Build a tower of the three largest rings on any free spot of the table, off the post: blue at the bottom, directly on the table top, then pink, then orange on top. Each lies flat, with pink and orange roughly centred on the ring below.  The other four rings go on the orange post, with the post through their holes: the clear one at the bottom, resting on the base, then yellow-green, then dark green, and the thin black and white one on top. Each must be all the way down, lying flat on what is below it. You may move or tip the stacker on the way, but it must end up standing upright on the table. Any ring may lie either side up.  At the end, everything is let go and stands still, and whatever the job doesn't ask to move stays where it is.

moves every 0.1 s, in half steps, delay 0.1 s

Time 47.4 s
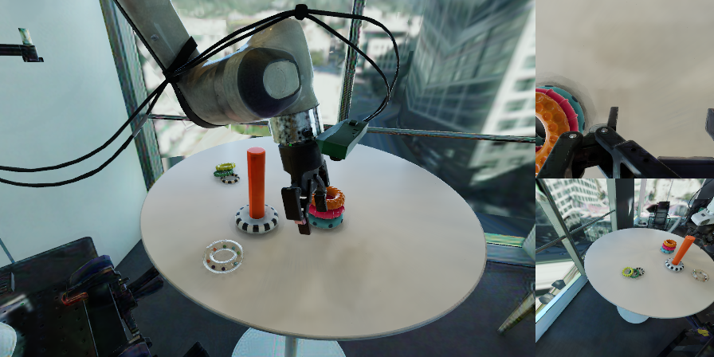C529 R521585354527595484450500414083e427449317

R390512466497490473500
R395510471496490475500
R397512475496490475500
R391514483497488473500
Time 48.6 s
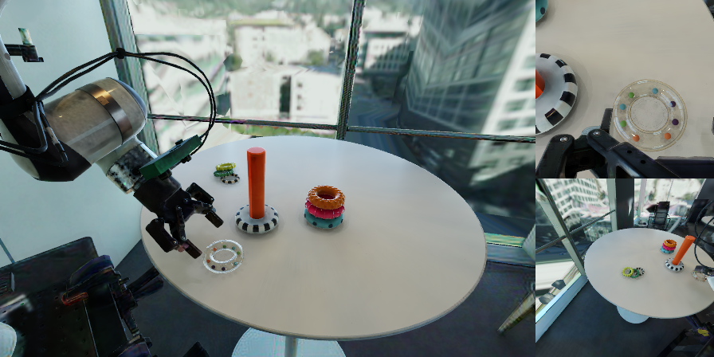C529 R472593352571567480472501404088e407443319

R479512513497502495500
R492512499498506500500
R494512497498508502500
R494512499500506502500
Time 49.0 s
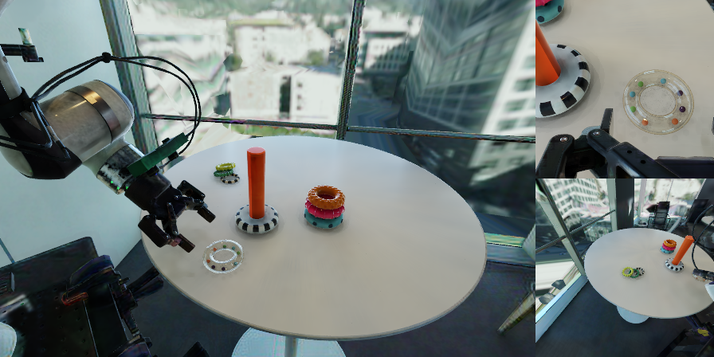C529 R469593355575563481475501403088e406443322

R494512499499506504500
R495512503
R497508506
R499506506
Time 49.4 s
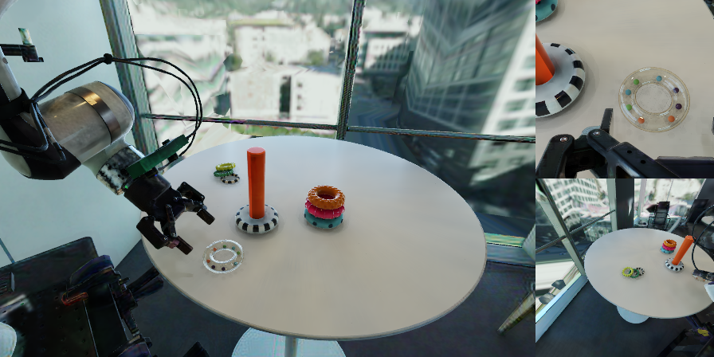C529 R469593354574564479472501404088e406444323

R501504504
hold
hold
hold
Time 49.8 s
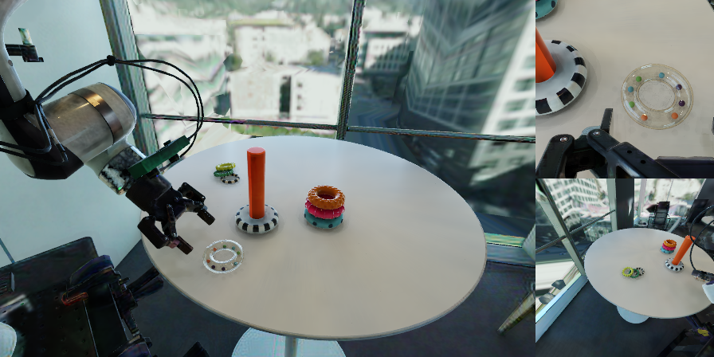C529 R469594355574564479472500404088e406444324

hold
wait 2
R518518493500500500500
R537538484500502500500
R552552481
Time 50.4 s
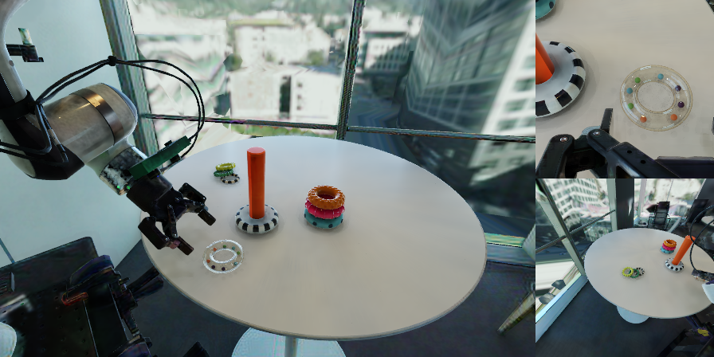C529 R470595354573564478471500404088e407445325

R560562480502504502500
R560558484
R555550488
R540534495
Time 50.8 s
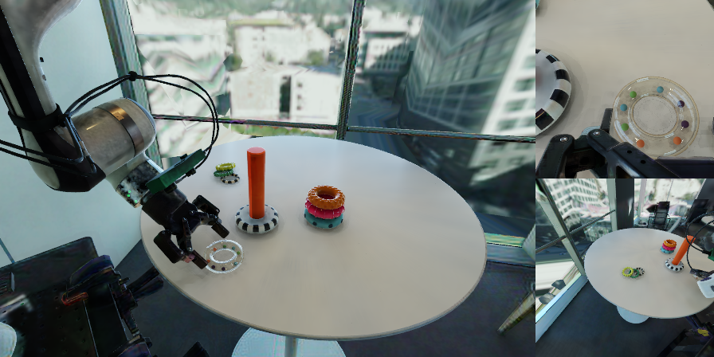C529 R477600350573564475469498405088e413448329

R522524500
R508516503
R503510507506498501500
R501508506506496501500
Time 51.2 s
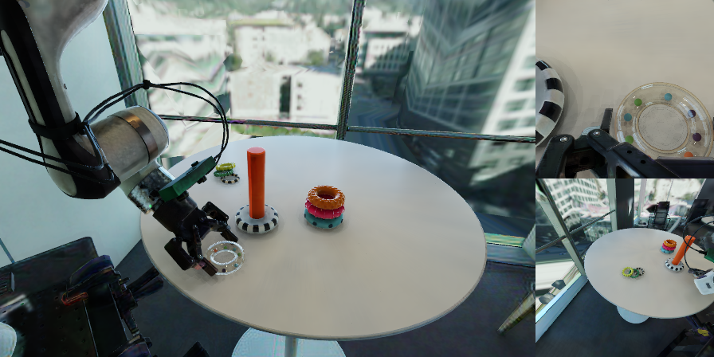C529 R481603349572564474468498405088e417450332

R501506506506496501500
R502506502
R500504500
hold
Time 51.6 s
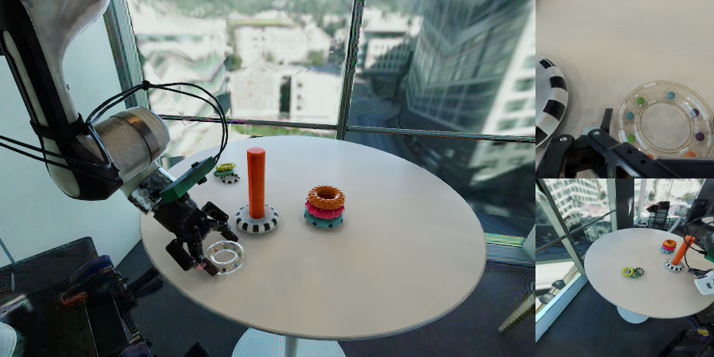C529 R481604350573565477470500405088e417450332

hold
hold
hold
hold
